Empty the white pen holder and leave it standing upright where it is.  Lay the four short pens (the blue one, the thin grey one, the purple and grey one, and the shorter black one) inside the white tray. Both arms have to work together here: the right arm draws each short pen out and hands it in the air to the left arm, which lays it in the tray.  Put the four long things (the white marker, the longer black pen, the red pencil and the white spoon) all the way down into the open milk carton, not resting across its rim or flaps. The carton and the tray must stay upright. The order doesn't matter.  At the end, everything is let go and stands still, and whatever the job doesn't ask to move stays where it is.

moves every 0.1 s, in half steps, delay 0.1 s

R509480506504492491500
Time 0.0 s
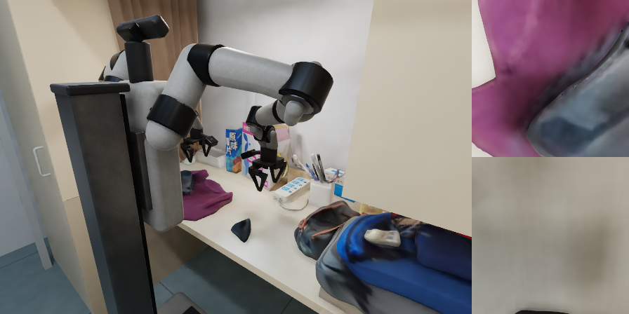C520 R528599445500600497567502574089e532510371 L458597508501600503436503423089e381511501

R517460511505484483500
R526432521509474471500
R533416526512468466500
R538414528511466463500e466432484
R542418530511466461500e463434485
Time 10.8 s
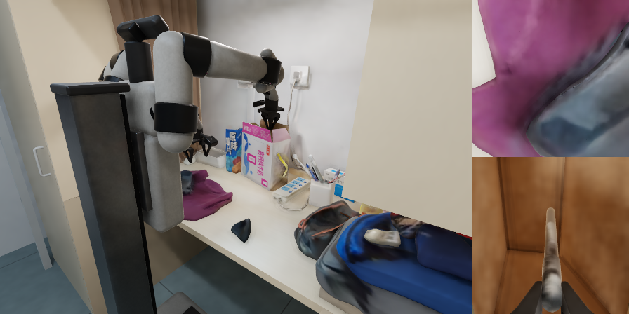C520 R538569522500599515585492552009e519504433 L458597508501600503436503423089e381511501

R494552509489500506500
R493534506494500504500
R494520504
R497506503497498501514
R502500501498500499510
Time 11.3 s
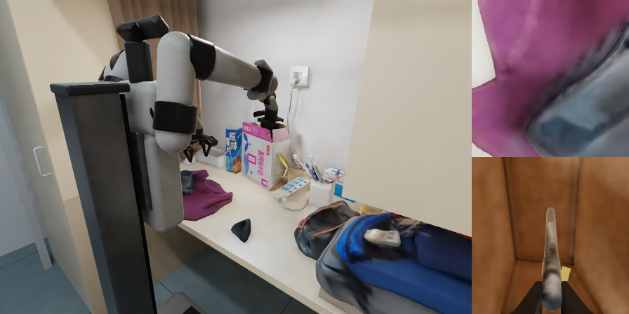C520 R538579524497600509586498551011e515509440 L458597508501600503436503423089e381511501

R498498499497500501506
hold
hold
hold
hold
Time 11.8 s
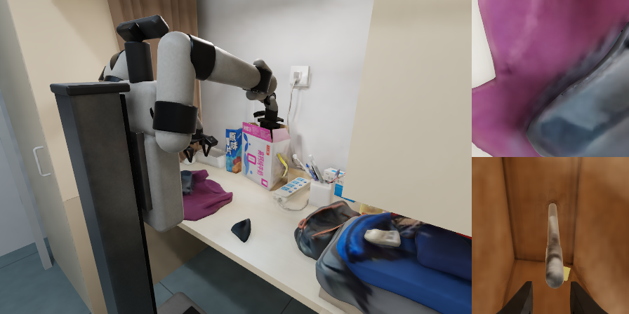C520 R538580524496600508586499551019e514509441 L458597508501600503436503423089e381511501

hold
hold
hold
R499468493501498498500
R499434487
R502390479502498496500
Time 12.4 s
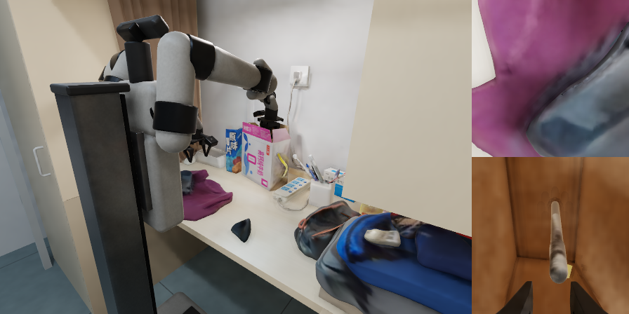C520 R537577523496600507586499551019e515507439 L458597508501600503436503423089e381511501

R504370474500498496500
R514384460497492490500
R523406449496488488500
R544454423492480482505
R562490400488474476505
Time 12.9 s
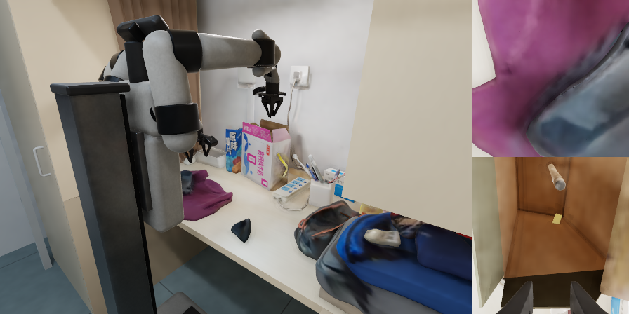C520 R540550514504600506580493559020e516491428 L458597508501600503436503423089e381511501

R574516386485472474508
R583516387488470471506
R578526392485468468505
R572540397481468466500
R558560411479472472500
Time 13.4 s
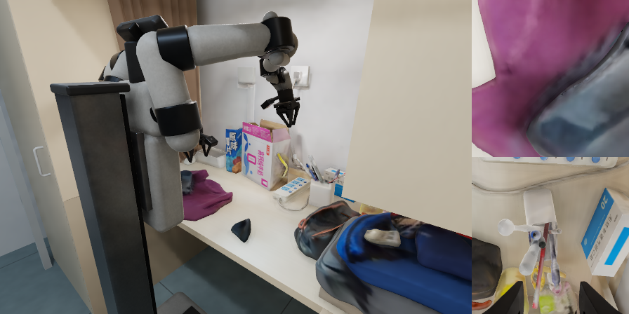C520 R557556487528596494558488580029e522485407 L458597508501600503436503423089e381511501

R549570423478476474500
R537564452487486484500
R526554478496492494500
R519536497
R512526498
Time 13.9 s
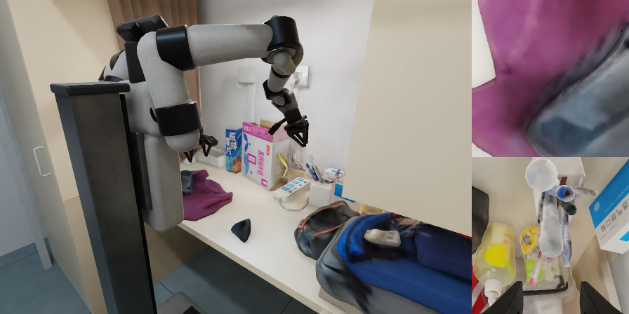C520 R566571473543589487544491589029e524487402 L458597508501600503436503423089e381511501

R508516497
R503508499
R504502500
R504502500
R503502499
R502502501
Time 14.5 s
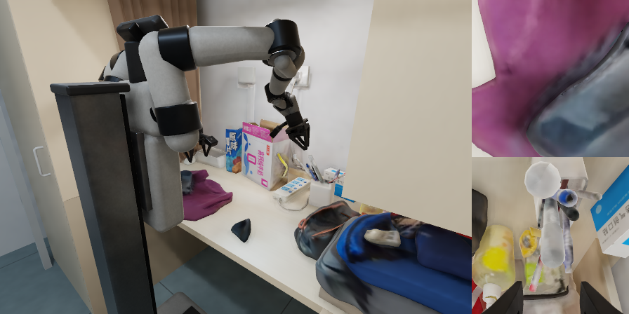C520 R567573473543589487544492589029e525488402 L458597508501600503436503423089e381511501

hold
hold
hold
R505514498499500502500
R510524496
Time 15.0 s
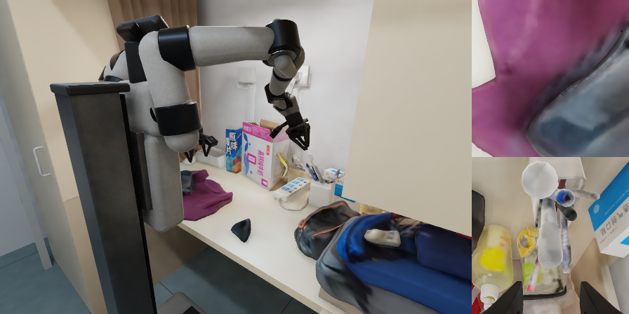C520 R568573473543589488544491589029e525489402 L458597508501600503436503423089e381511501

R516536493497502503500
R517540494
R514536497
R509530499
R506518500
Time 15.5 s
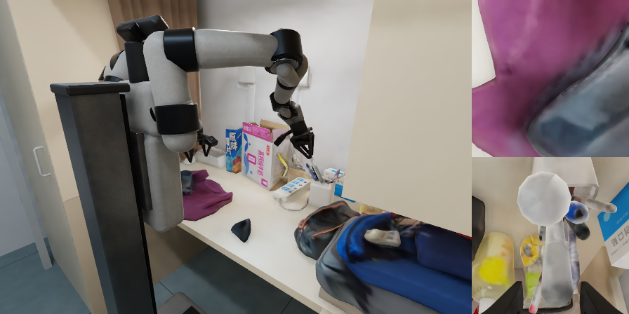C520 R572581471542590486545493589029e527493403 L458597508501600503436503423089e381511501

R506512500
R503504503500498500495
R501500503500500500495
R498500504500500500491
R498500504500500500491
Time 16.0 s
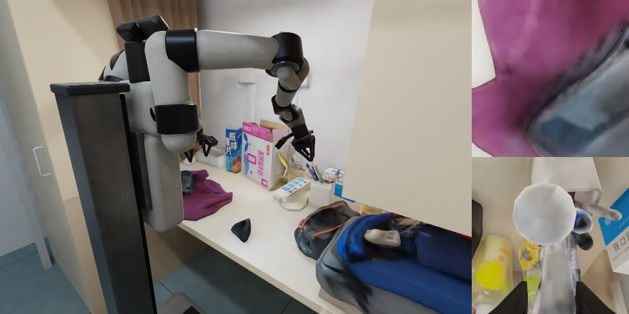C520 R573584471542590486544493589023e527494404 L458597508501600503436503423089e381511501

R498500504500500500491
R501498503500500500492
R500500500500500500493
R500500500500500500495
R500500500500500500495
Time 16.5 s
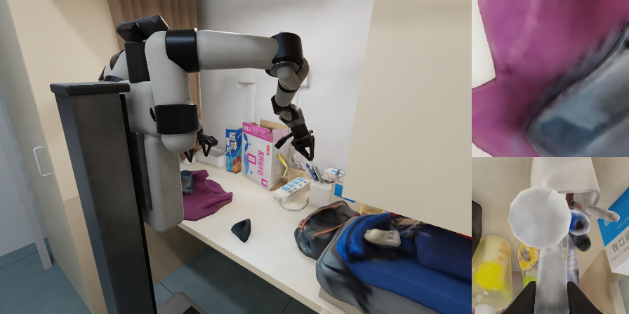C520 R573584471542590486544493589016e527494404 L458597508501600503436503423089e381511501

R500500500500500500505
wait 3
R499494502
R498486504
R489456506
R477432508
R468398515
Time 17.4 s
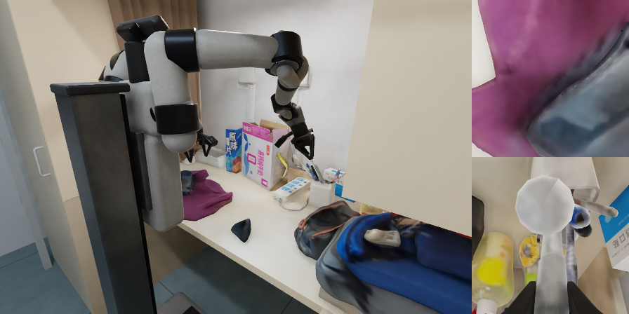C520 R572580471542589485544494589016e526492403 L458597508501600503436503423089e381511501

R462386513
R459382509504502502500
R458384509506502502500
R458392502520500504500
R457398500534500507500
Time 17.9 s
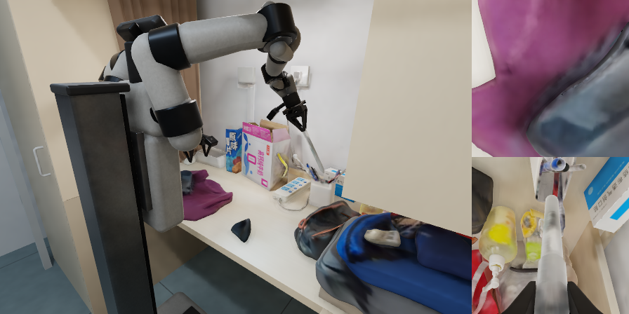C520 R564556474542590487545492589016e521481399 L458597508501600503436503423089e381511501

R464402494547502511500
R466402493555502509500
R465406495554504511500
R463410500552504515500
R460422525543506517500
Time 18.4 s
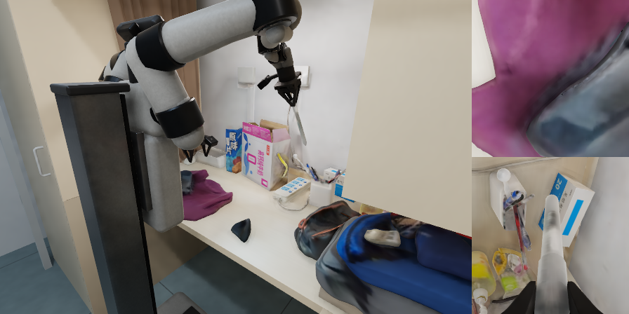C520 R552530475533590527547459578016e515476377 L458597508501600503436503423089e381511501

R457436543534508522500
R447456578524508527500
R444474596514510534500
R447490599506508533500
R450492592503506529500
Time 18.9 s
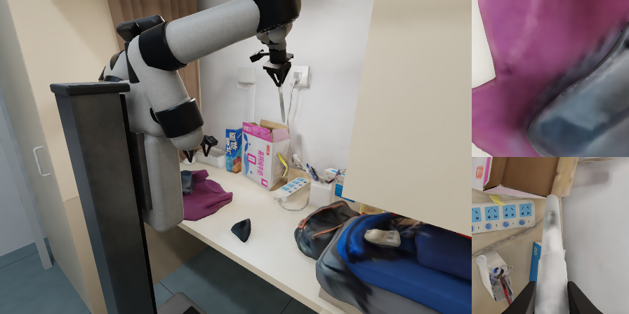C520 R541517489519587546561453563016e517475379 L458597508501600503436503423089e381511501

R463496565503504520500
R473500541501502513500e513512542
R484502517499502508500e509510521
R494502504
R496502498
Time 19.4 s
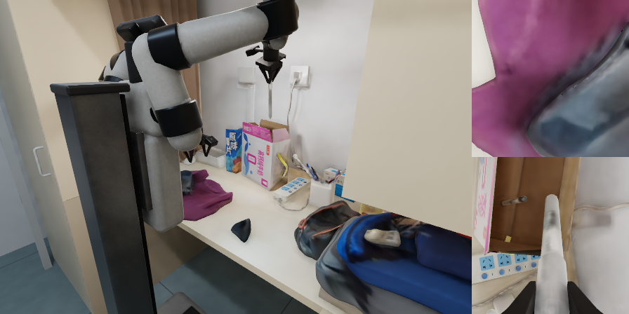C520 R534515504507587548570461559016e520477394 L458597508501600503436503423089e381511501

hold
hold
R497530512493502506500
R495558528490504509500
R488596545484506513500
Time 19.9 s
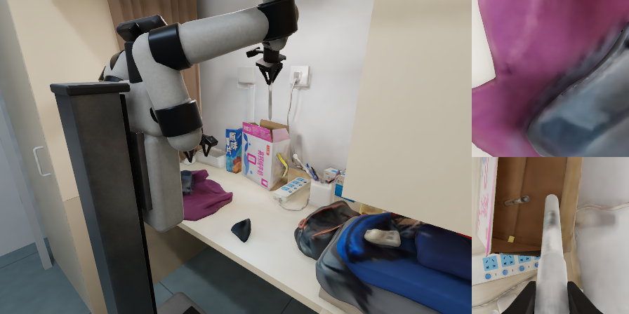C520 R534518505506588546572464559016e521478398 L458597508501600503436503423089e381511501

R487614553481508514500
R487624558479508515500
R485622559481508516500
R481618557481508516500
R480620555479508515500
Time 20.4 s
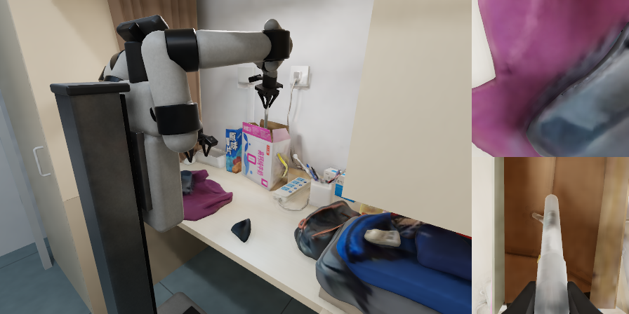C520 R533542517499594533580481557016e522488417 L458597508501600503436503423089e381511501

R483610547482506512500
R484602539485504511500
R493584527490502504500
R499572519492502499500
R500558515
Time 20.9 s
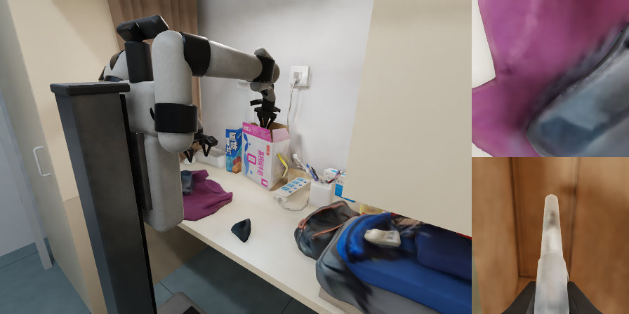C520 R533568528493598520585496553016e516502436 L458597508501600503436503423089e381511501

R502550512496500498500e491534522
R501534509
R498524506
R497510503499500502514
R497500503500500500510
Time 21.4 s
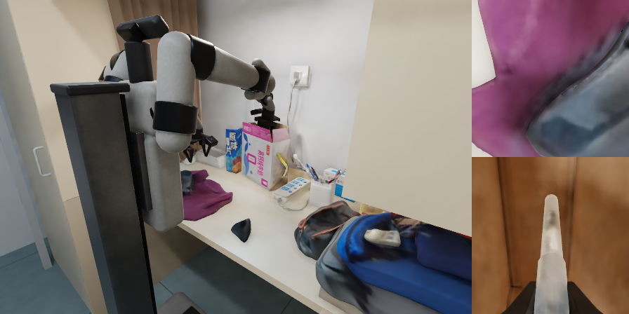C520 R534579530495598517586496552017e513509442 L458597508501600503436503423089e381511501

R497498503500500500506
hold
hold
hold
hold
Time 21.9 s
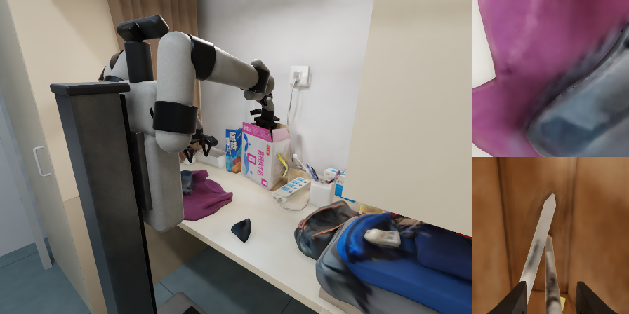C520 R534579530495598517585496552025e513509442 L458597508501600503436503423089e381511501

hold
hold
hold
hold
hold
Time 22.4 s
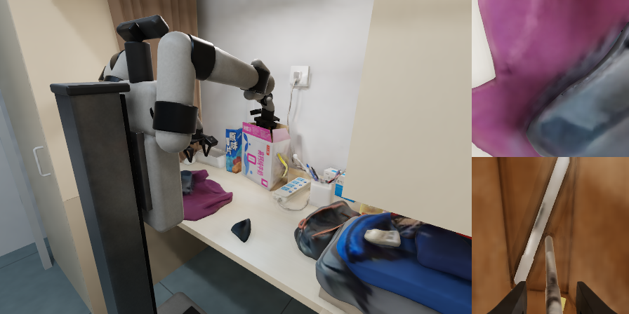C520 R534579530495598517585496552025e513509442 L458597508501600503436503423089e381511501

hold
R503466493
R507434488499498497500
R516390483499496493500
R516368481499496493500
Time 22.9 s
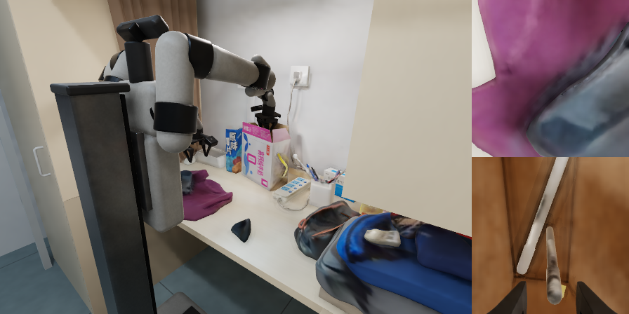C520 R535572529495599515585496552025e513505440 L458597508501600503436503423089e381511501

R523378470500500494500
R533396462
R553446437499506502500
R571486421500512506500
R587520403501516509500
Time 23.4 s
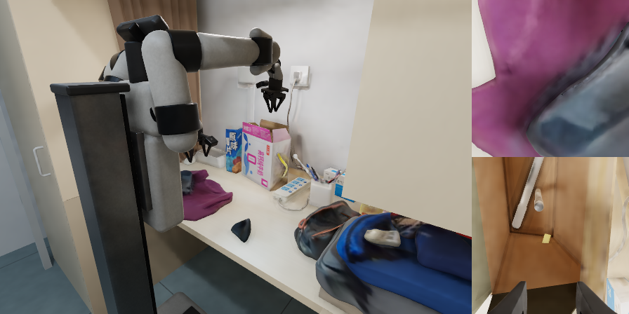C520 R542547519498599516586494551025e515491430 L458597508501600503436503423089e381511501

R593530399503518510500
R596540401501516509500
R595546403501516509500e545526426
R590550407501514507500e540530432
R590556407500514506500
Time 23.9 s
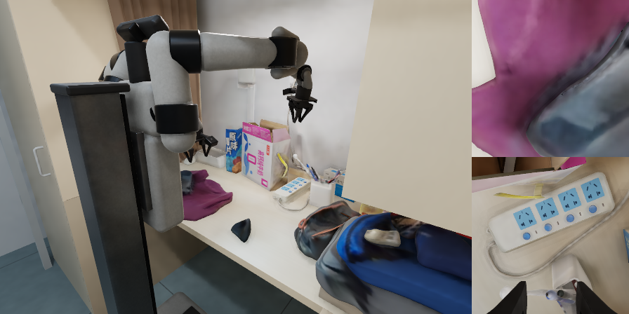C520 R564555496491598517592501539025e526493412 L458597508501600503436503423089e381511501

R593558408496512505500
R593560415496510505500
R592562412495512507500
R590564411495512507500
R579566422495510507500
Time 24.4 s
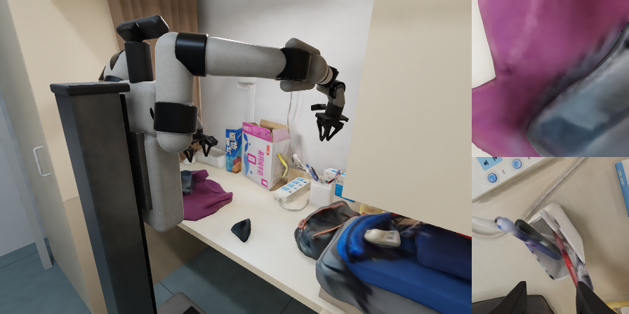C520 R584567477488598517595506532025e532500404 L458597508501600503436503423089e381511501

R569568431495508507500
R537566463496504505500
R502566494
R488546514
R495528513
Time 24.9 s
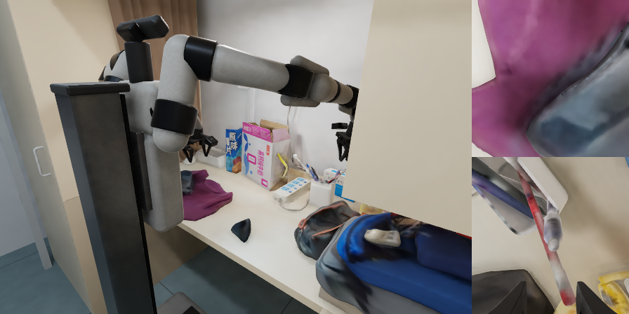C520 R599582462485598514596512524025e534508406 L458597508501600503436503423089e381511501

R502510505
R505502504
R505500504
R502500505
R502500505
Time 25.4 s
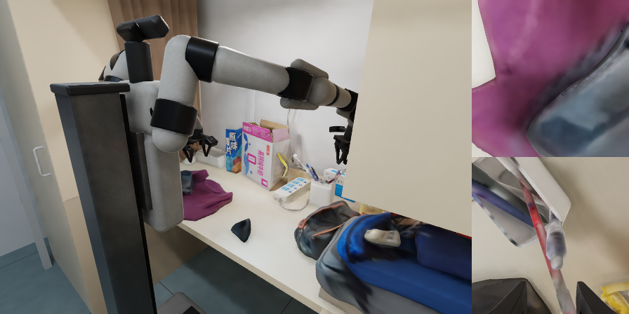C520 R598585464484598514596512525025e534510407 L458597508501600503436503423089e381511501

R503500503
hold
hold
hold
hold
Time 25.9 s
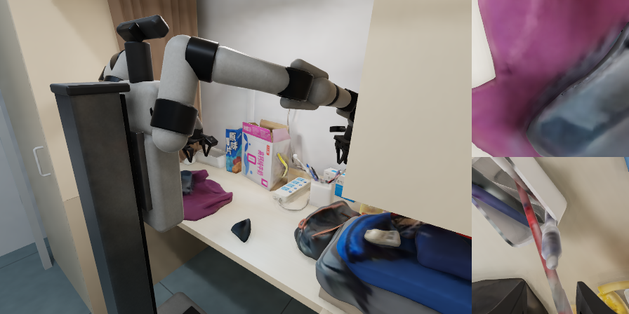C520 R598585464486598514596511525025e534510407 L458597508501600503436503423089e381511501

R500510504502490501500
R498520510504480502500
R493536508501484503500
R487546501498490506500
R487542501498496506500
R488532502
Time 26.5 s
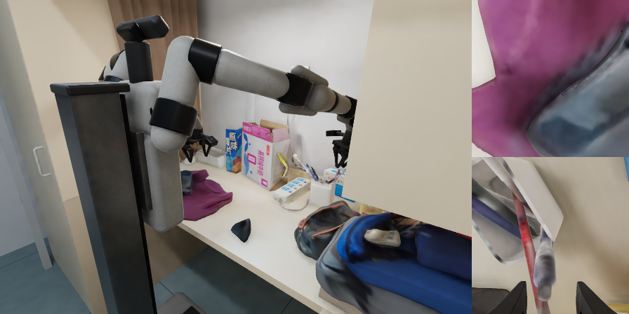C520 R598590467484598515593509537025e535514409 L458597508501600503436503423089e381511501

R495520502
R498514499
R500508500498500499495
R498506499498500499495
R498504499500500500491
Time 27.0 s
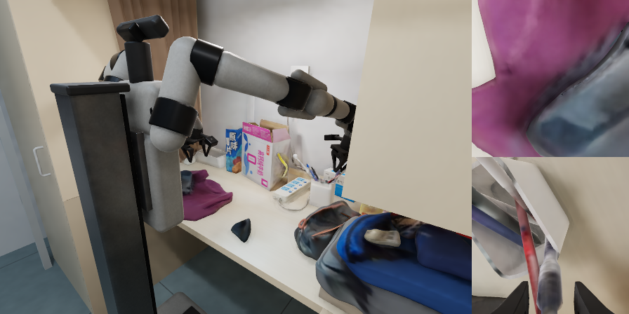C520 R597594467483597514592511537022e535516410 L458597508501600503436503423089e381511501

R501502498500500500491
R502502496500500500492
R498502499500500500494
R499502497500500500495
R499502497500500500495
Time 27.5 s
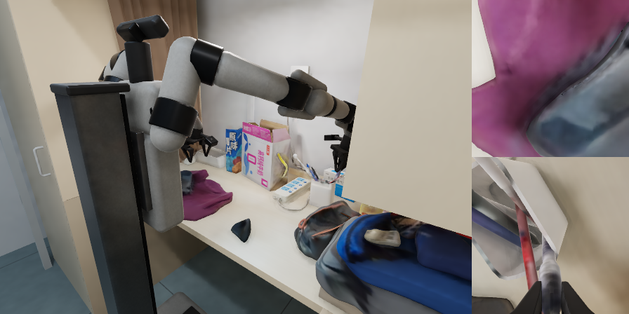C520 R597594467483598514592510537010e535516410 L458597508501600503436503423089e381511501

R501502498499500502495
R501502498499500502506
hold
R496502498
hold
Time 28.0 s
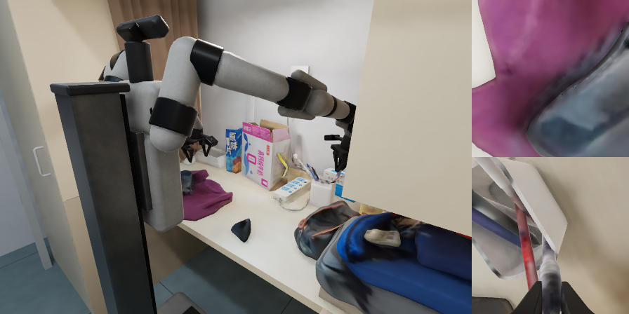C520 R597595467483598515592510537010e535516410 L458597508501600503436503423089e381511501

hold
hold
hold
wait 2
R500494500500500500490 L510490497492500488500
R500486500 L522480494486498475500
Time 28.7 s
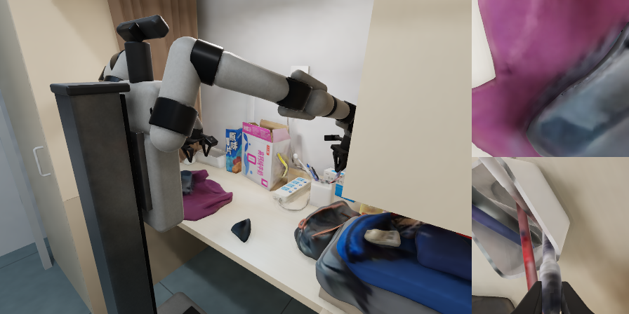C520 R597595467483597514592511537010e535516410 L458597508501600503436503423089e381511501

R503450497 L528468494481496462500
R509420493 L531468487472496456500e461458469
R516382492507502494491 L532466491473496455500e470456468
R517364490510502491491 L532462500476494453500
R500372483513502488491 L537460500476494453500
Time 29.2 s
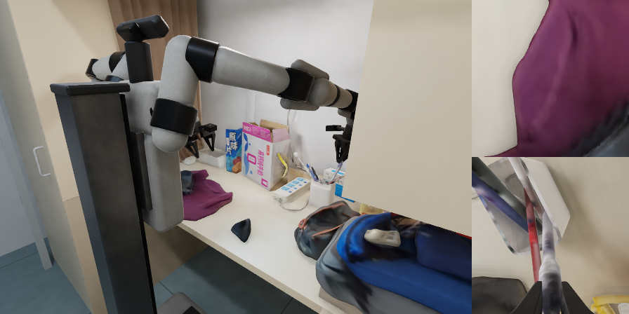C520 R597581465482597514592511538010e534509405 L468588504539590481439510422089e372505496

R487386480517504485491 L538464498474494453500
R451426498512504487491 L538476492471494454487
R421454513507504494491 L541478491471494454487
R391476534504500500491 L546482488472494452478
R383484539504500502491 L552484484472494452485
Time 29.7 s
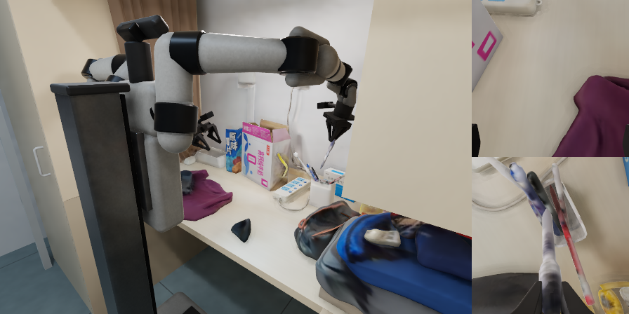C520 R583563465487597522593504538010e531495390 L479579502573559465447515417072e370507495

R382488536 L554488479471496454477
R385484538502502501491 L554486479472496452485
R381486538e498494499 L549486481474496457481
R382490536502500501491e503500508 L544492483476498462489
R375490542503498503491 L532492491483498472491
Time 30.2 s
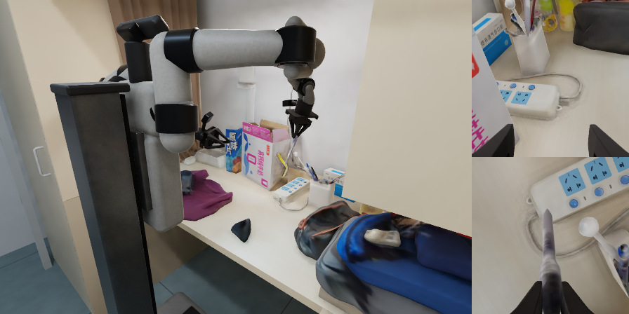C520 R551562475484596522592507537010e529492388 L492575496589516458455515412036e375523500

R378496539499500502491 L521496496488496482500
R373494541501498503491 L509496499494498493500e510510502
R371494543 L504498506e507498503
R387498534499500502491 L500498504
R397498531499498502491 L502496505
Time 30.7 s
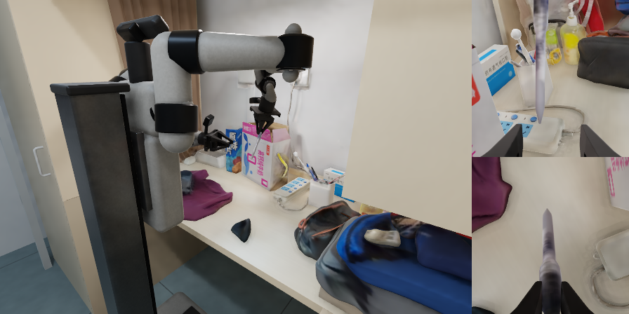C520 R520562485480596522592510537010e530494396 L495575495590504458457514411030e378531501

R431496522
R456496512
R485496505
R499496502
R503498497
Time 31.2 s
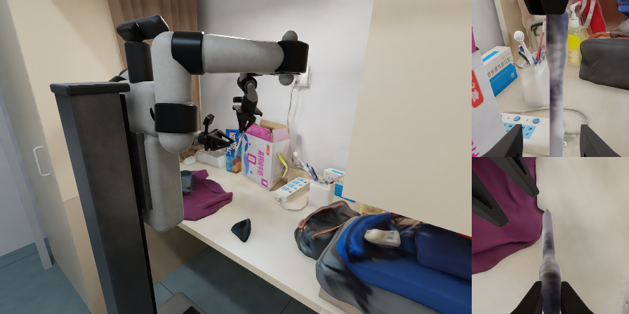C520 R506562489478595522591512539010e530496404 L495574496591504458458514410030e378531501

R502496496
R503496497
R505498498
R503498497
hold
hold
